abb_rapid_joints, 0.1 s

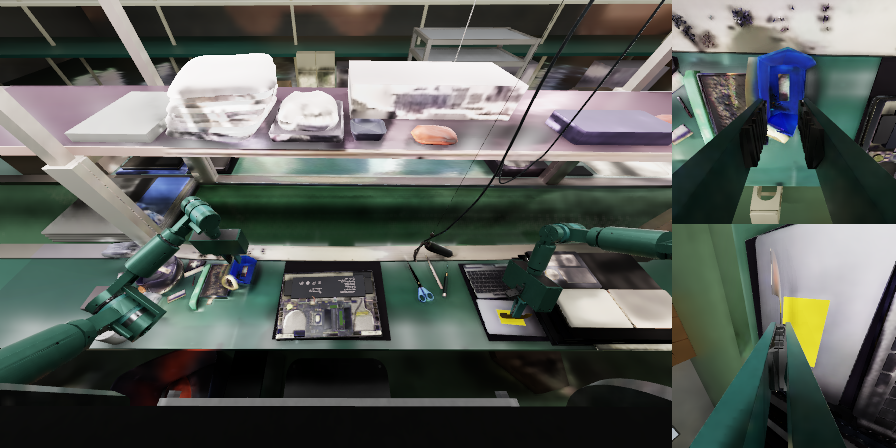R joints -46 28 3 -60 99 73 -80, 305 -606 59, -46 2 -89, 89 -3 -46, 2. L joints 51 72 -61 -80 -31 105 -41, 479 382 116, 5 1 -100, 1 -100 -1, 26. Torso joints 14. Base. Camera 60 1 821, 64 0 -77, 0 -100 0
T_ROB_R: MoveAbsJ [-45.9,27.9,2.7,-60.3,98.9,73.1,-80.0], vmax, fine, tool0;
T_ROB_R: g_MoveTo 1.6;
T_ROB_L: MoveAbsJ [51.2,72.4,-60.6,-79.7,-31.0,104.5,-40.7], vmax, fine, tool0;
T_ROB_L: g_MoveTo 26.0;
Set_torso [13.6];
Set_base [0.0,0.0,0.0];

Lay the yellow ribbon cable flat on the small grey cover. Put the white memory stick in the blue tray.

T_ROB_R: MoveAbsJ [-47.6,29.8,3.3,-56.7,99.1,72.3,-81.8], vmax, fine, tool0;
T_ROB_R: g_MoveTo 0.0;
T_ROB_L: MoveAbsJ [51.2,72.8,-60.9,-79.7,-30.6,104.7,-40.5], vmax, fine, tool0;
T_ROB_L: g_MoveTo 25.8;
Set_base [0.0,-0.1,0.0];
